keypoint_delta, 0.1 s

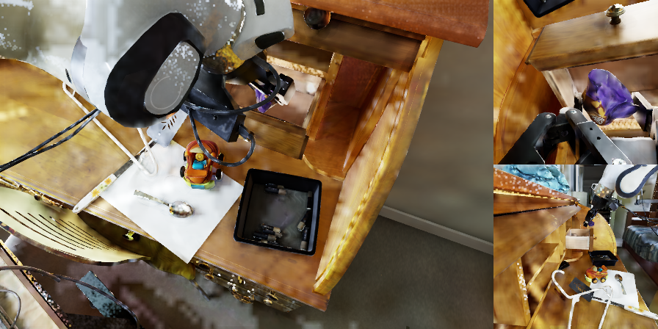R 36 420 359, 39 88 29, -76 13 64, 48. Camera 700, -1 89 46, 100 1 0

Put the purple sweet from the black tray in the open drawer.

R514522533483497528545488479
